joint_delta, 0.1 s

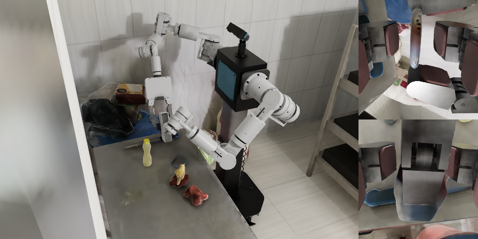R joints 13 68 -6 -81 116 60 -29, 483 -8 140, 9 54 -84, 99 -15 1, 57. L joints -129 -90 117 -95 -72 93 -47, 479 -39 121, -14 -83 -53, -7 -53 85, 53. Camera 909 1477 1232, -28 -78 -56, -94 34 0

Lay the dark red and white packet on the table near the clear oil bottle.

R500500500500500500500499 L506496506490510496494499
